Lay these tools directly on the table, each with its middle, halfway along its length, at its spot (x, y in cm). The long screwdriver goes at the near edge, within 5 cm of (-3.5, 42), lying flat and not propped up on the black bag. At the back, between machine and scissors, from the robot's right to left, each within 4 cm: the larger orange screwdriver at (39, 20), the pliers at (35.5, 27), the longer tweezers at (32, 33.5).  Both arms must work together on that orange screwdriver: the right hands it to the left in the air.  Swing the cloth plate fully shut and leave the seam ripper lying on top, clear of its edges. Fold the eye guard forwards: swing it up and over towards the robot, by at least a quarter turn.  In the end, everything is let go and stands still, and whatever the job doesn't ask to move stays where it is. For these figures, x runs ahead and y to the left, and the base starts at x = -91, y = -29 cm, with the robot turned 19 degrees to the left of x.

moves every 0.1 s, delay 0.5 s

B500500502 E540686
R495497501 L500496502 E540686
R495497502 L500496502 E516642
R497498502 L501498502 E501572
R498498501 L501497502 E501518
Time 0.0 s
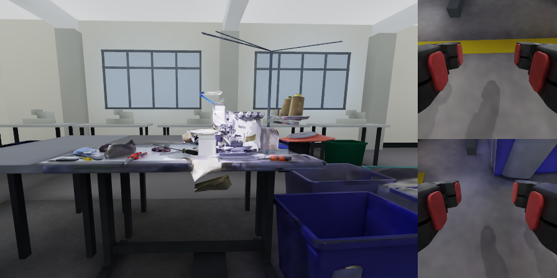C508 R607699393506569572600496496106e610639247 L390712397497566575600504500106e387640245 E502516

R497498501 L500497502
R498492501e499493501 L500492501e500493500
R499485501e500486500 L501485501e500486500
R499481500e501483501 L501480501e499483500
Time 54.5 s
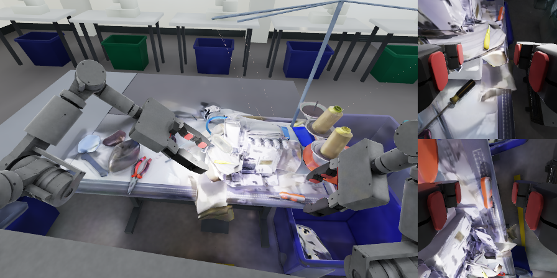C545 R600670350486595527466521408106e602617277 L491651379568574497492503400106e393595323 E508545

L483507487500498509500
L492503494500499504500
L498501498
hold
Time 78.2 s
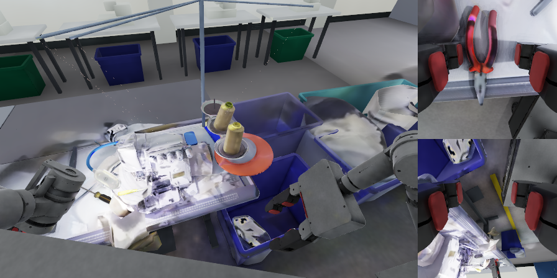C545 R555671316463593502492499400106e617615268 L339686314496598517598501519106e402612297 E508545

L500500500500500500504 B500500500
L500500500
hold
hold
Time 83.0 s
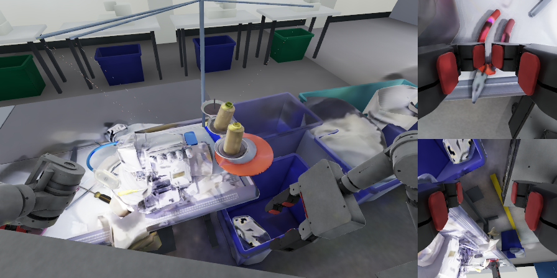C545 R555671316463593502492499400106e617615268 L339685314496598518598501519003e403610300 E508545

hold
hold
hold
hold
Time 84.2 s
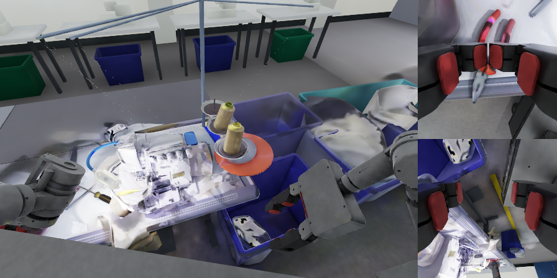C545 R555671316463593502492499400106e617615268 L339685314496598518598501519003e403610300 E508545

hold
hold
hold
hold
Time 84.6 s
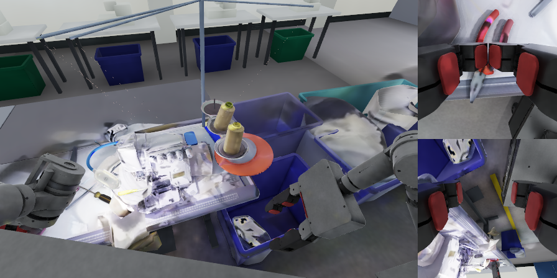C545 R555671316463593502492499400106e617615268 L339685314496598518598501519003e403610300 E508545

hold
hold
hold
hold
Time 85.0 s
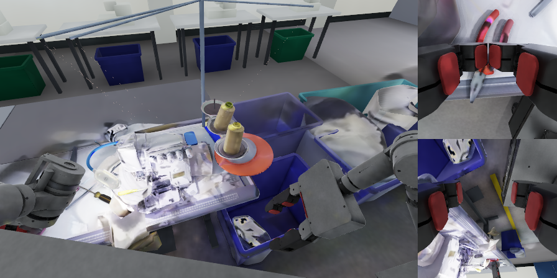C545 R555671316463593502492499400106e617615268 L339685314495598518598501519007e403610300 E508545

hold
hold
hold
hold
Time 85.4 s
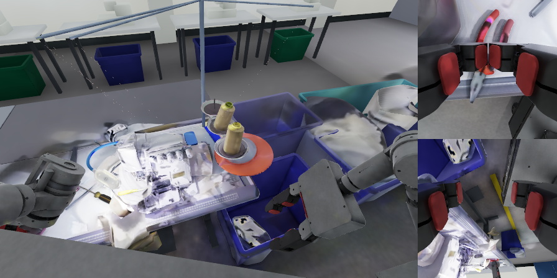C545 R555671316463593502492499400106e617615268 L339685314495598518598501519007e403610300 E508545

hold
hold
hold
hold
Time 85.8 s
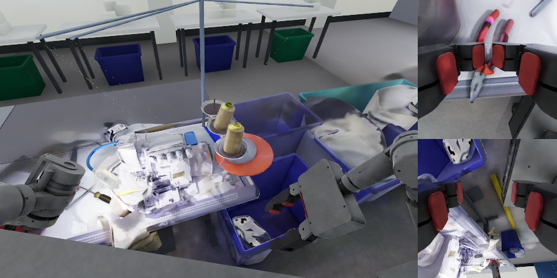C545 R555671316463593502492499400106e617615268 L339685314495598518598501519003e403610300 E508545

hold
L502492502501504500500
L504483504502508500500
L505484505502509500500
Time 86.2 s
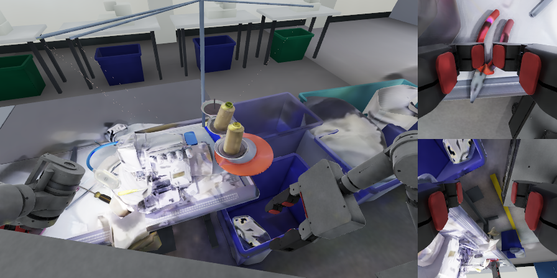C545 R555671316463593502492499400106e617615268 L339685314495598518598501519003e403610300 E508545

L506488505502510500500e496488511
L504494502502506500500e500489510
L501498501
hold
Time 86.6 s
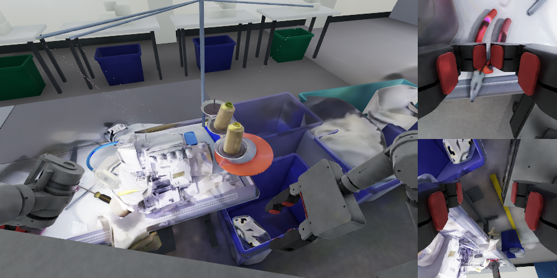C545 R555671316463593502492499400106e617615268 L340682315497598519599501513003e402609301 E508545

hold
hold
L501499501500503500540
L502497503501505500540
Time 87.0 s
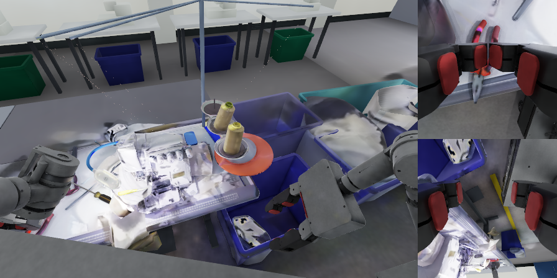C545 R555671316463593502492499400106e617615268 L342679316499598522600500504003e401606303 E508545

L503497503501506500540
L504497503502507500540e502488510
L504497503502506500540e504484513
L503497504501505500523
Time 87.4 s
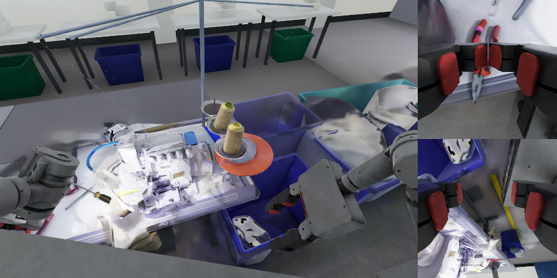C545 R555671316463593502492499400106e617615268 L341679316499598522600500503036e400606304 E508545

L501498502500503500508
hold
hold
hold
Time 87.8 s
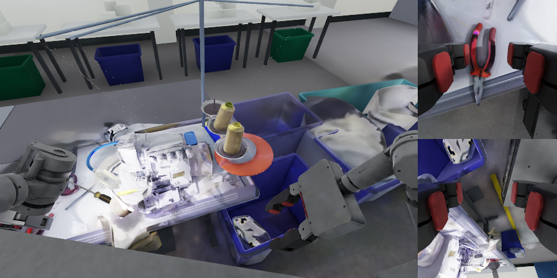C545 R555671316463593502492499400106e617615268 L344678318502597525600500493099e400604305 E508545

hold
hold
L498509502502501500500
L495518503503503500500
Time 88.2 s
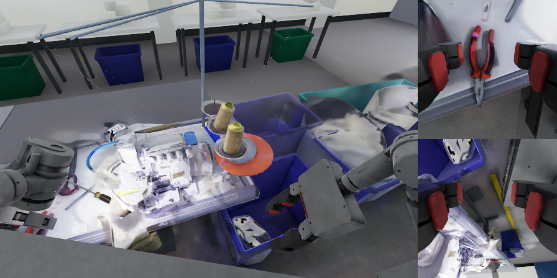C545 R555671316463593502492499400106e617615268 L343678318502597525600501491106e400603306 E508545

L495518502503503500500
L495515502503502501500e501499500
L497512501e504496503
L499508501
L500504500
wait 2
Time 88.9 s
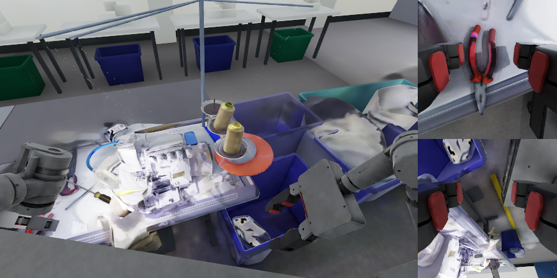C545 R555671316463593502492499400106e617615268 L342685319502596529599501487106e400605305 E508545

hold
L500502500500500500460
L500503500500500500460
L500503500500500500460
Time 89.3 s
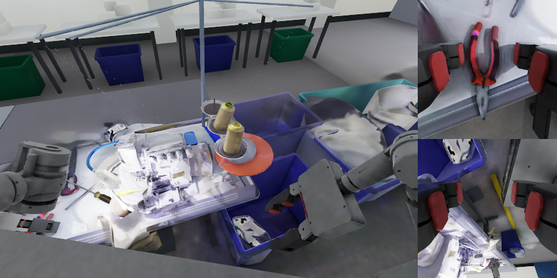C545 R555671316463593502492499400106e617615268 L341687319502596529599502487106e401604305 E508545

L500501500500500500460
L500501500500500500460e500494505
L500501500500500500462e500492506
L500500501500500500467
L500499500500500500467
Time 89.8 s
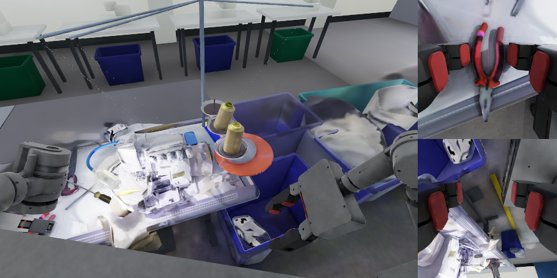C545 R555671316463593502492499400106e617615268 L341688319502596529599502487056e401604305 E508545

L501486502500500500467
L502473505
L502471505
L502475504
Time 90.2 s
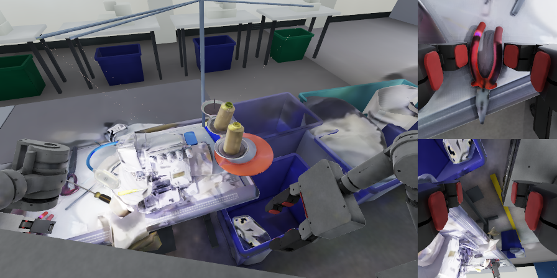C545 R555671316463593502492499400106e617615268 L342688319502596529599502487043e401602306 E508545

L501487502
L500496501e500491505
Le500493504
hold
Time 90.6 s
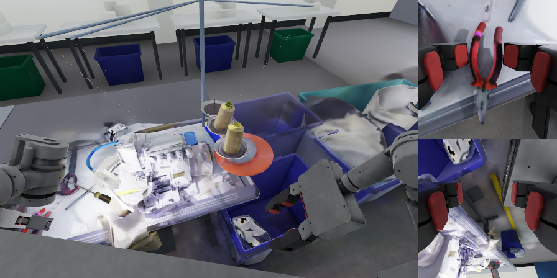C545 R555671316463593502492499400106e617615268 L342680321502596529599502487043e400600308 E508545

hold
hold
L504500511500498500490
L507500523500497500490
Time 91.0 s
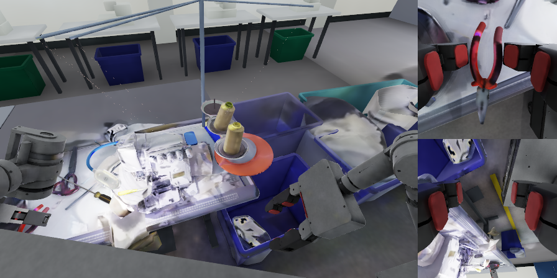C545 R555671316463593502492499400106e617615268 L343677321503596529599501487043e400597310 E508545

L513499541500494500490
L516499554500491500490
L519498561500491500490
L519498563500491500490e528495496
L519498564500490500490e520501494
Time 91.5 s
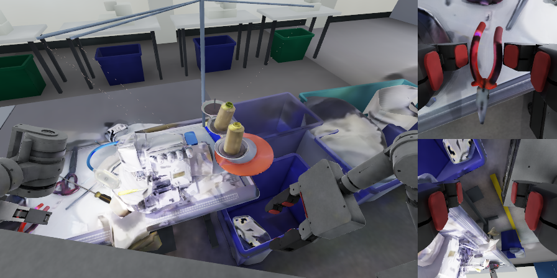C545 R555671316463593502492499400106e617615268 L343677325501596529599502489043e405594311 E508545

L519500562500490500490
L519499562500491500490
L518498563500491500490e498498502
L517497564500490501490e490501504
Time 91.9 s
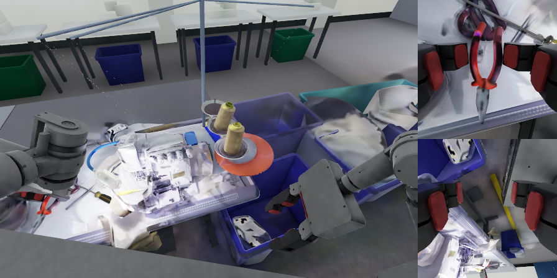C545 R555671316463593502492499400106e617615268 L350676350498596529600501503043e418589313 E508545

L518500562500490501490
L517499560500491500490
L515496560500491500490
L509503545501493501490e471489511
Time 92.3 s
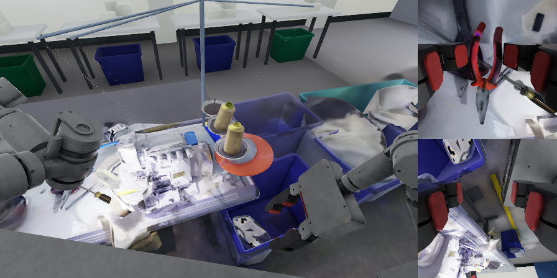C545 R555671316463593502492499400106e617615268 L358676377494596528598501518043e421587313 E508545

L505511530501496501490e475498506
L503521512
L500522505
L499518502
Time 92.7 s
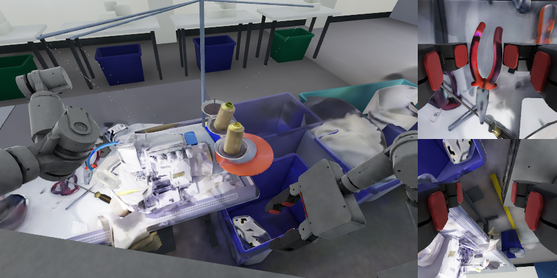C545 R555671316463593502492499400106e617615268 L366677402490596525595502532043e415583316 E508545

L499513501
L499506500e494507498
L499501501e495505499
hold
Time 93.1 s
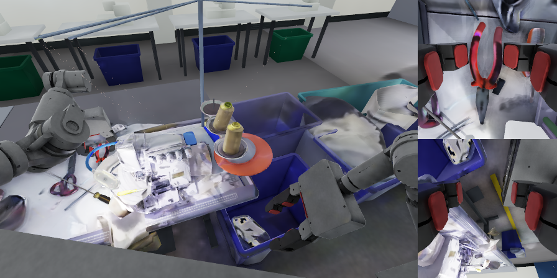C545 R555671316463593502492499400106e617615268 L367684410488596526594502535043e407582318 E508545

hold
hold
hold
L500498500500500500540
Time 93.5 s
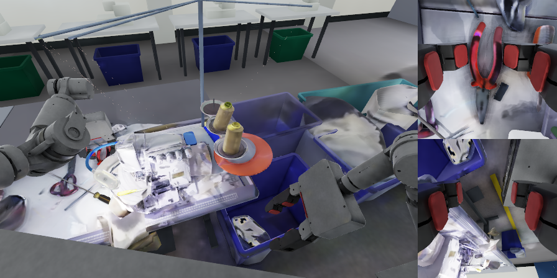C545 R555671316463593502492499400106e617615268 L367687411488596526594502535043e406584318 E508545

L500497500500500500540
L500495500500500500540
L500493500500500500530
L500491500500500500540
L500489500500500500510e496502500
L498482497e497503500
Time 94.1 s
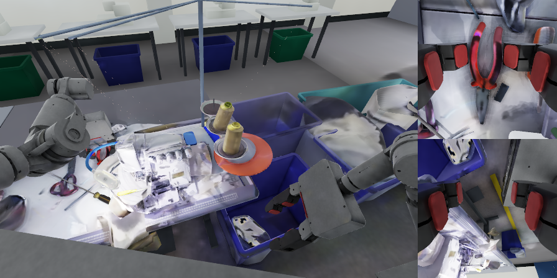C545 R555671316463593502492499400106e617615268 L366687411488596526594502535079e405584318 E508545

L497477494
L495475485501508499500
L494475477502516498500
L495486466504526496500
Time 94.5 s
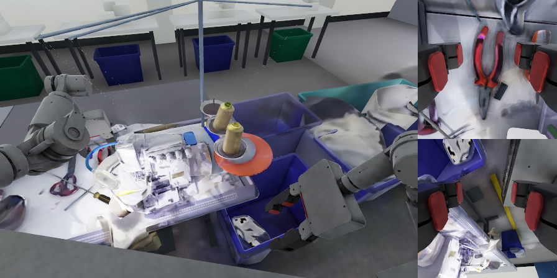C545 R555671316463593502492499400106e617615268 L366683411488596527594502535106e406584318 E508545

L496494461505534495500e475532485
L495497458505537495500e460527486
L495496460506538495500
L497495461506537495500
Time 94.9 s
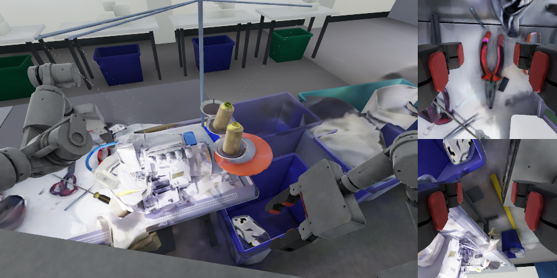C545 R555671316463593502492499400106e617615268 L364672406492595530597501524106e404588316 E508545

L498494462506537495500
L501494463506537495500
L503494463506537495500
L507494464506537495500
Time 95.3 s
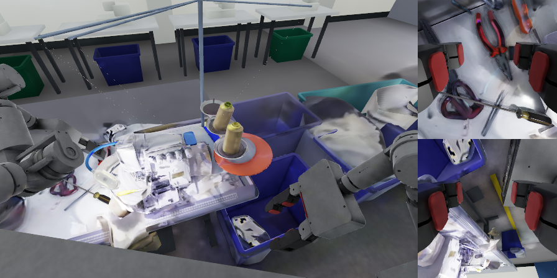C545 R555671316463593502492499400106e617615268 L362670389517592535596494471106e392595311 E508545

L509494465506537495500
L511493467506537495500
L511493468506536495500
L511494469506535495500
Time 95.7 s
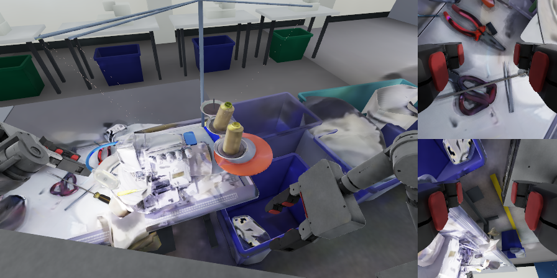C545 R555671316463593502492499400106e617615268 L363669373540587527566492425106e372593307 E508545

L512495470506534495500
L514505482504521497500
L518518492501510498500
L516519495500504499500e502522498
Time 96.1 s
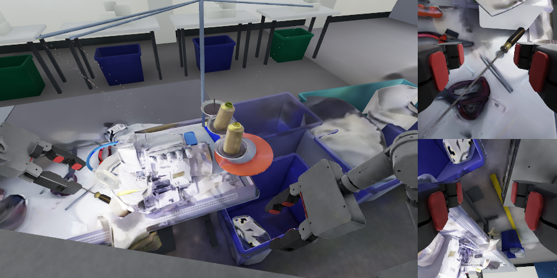C545 R555671316463593502492499400106e617615269 L368667358556582506515496401106e357581305 E508545

R501497500 L511515497e502535492
R500495500e499502504 L507507496
Re499506503 L502503497
R500503500 L500502499e499495502
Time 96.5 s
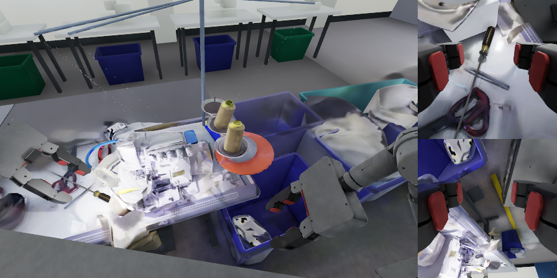C545 R556669316463593502492499400106e617613270 L374667349559580491482502402106e352569306 E508545

Le499491503
R500497500e500502502 L500498501
Re500504503
R501503500 L500503499e498496502
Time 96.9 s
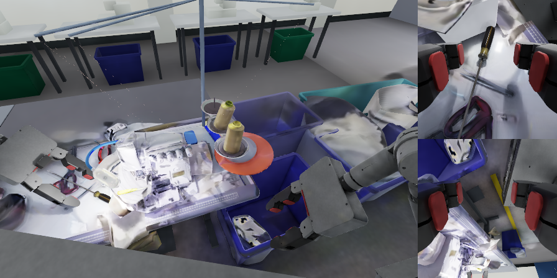C545 R556669317463593502492499400106e617614270 L377672349559580491481503402106e354578305 E508545

Le498492502
R499497500e499502502 L500497501
Re499504503
R501502500 L500503499e499496502
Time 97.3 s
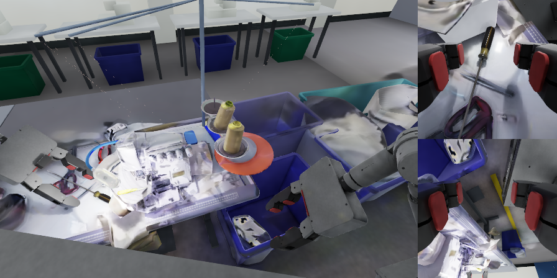C545 R556669317463593502492499400106e617614270 L377671349559580492481504402106e354578305 E508545

Le499493503
Re500502502 L500498501
Re499504503
R500502500 L500502499e498496502
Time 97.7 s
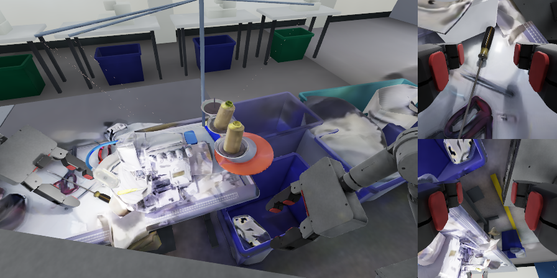C545 R556669317463593502492499400106e617614270 L377671349559580492481504402106e354578305 E508545

Le498492502
R500498500e500502502 L500497501
Re500505503
R500503500 L500503499e498496502
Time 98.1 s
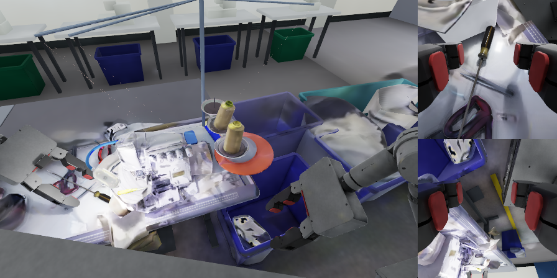C545 R556669317463593502492499400106e617614270 L377671349559580492481504402106e354578305 E508545

Le498493502
R499497500e499503503 L500498501
Re500505504
R500503500 L500503499e499496502
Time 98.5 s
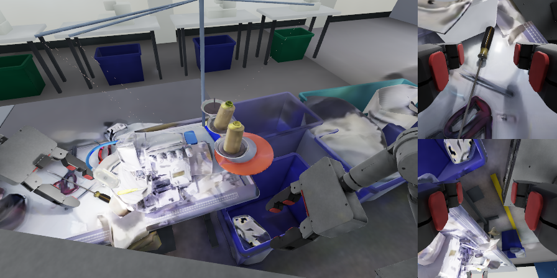C545 R556669317463593502492499400106e617614269 L377671349559580492481504402106e354578305 E508545

Le499492502
R501497500e499502502 L499498500
Re499505504
R500503501 L500502500e499496502
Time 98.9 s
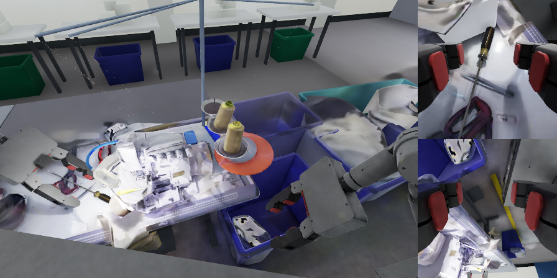C545 R556669317463593502492499400106e617614270 L377672349559580492481504402106e354578305 E508545

Le499493502
R500498500e500502502 L500498500
Re500504503
L501502499e499494503
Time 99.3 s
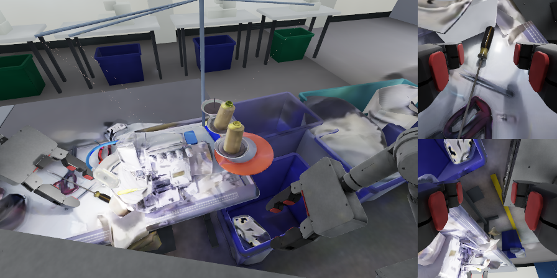C545 R556669317463593502492499400106e617614269 L377672349559580492481504402106e354578305 E508545

Le498491503
R499497500e500503503 L499497501
Re500506504
R500503500 L500504499e499497502
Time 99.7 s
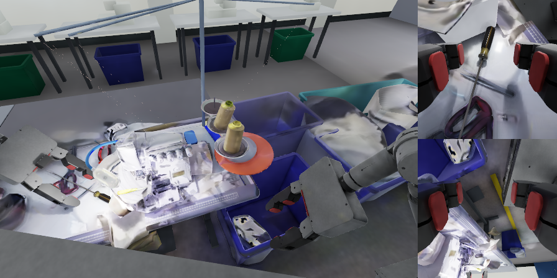C545 R556669317463593502492499400106e617614270 L377671349559580492481504402106e354578305 E508545

R500501500 Le499493502
R500498500e499502502 L500497501
Re499505503
L500502499e499496502
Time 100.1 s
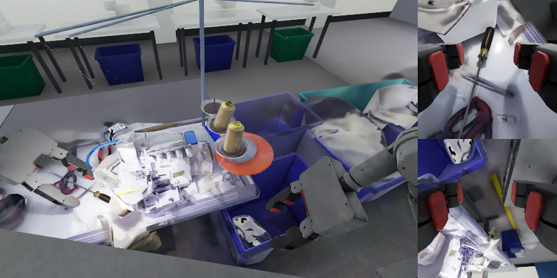C545 R556669317463593503492499400106e617614270 L377671349560580492481504402106e354578305 E508545

Le498492502
R500497500e500502502
Re500505503
R500502500 L500502499e499496502
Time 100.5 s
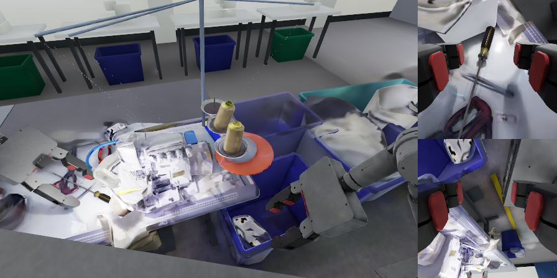C545 R556669317463593502492499400106e617614270 L377671349559580492481504402106e354578305 E508545

Le499492503
R500498500e500503502 L500498501
Re500505503
R500503499 L500503499e498496502
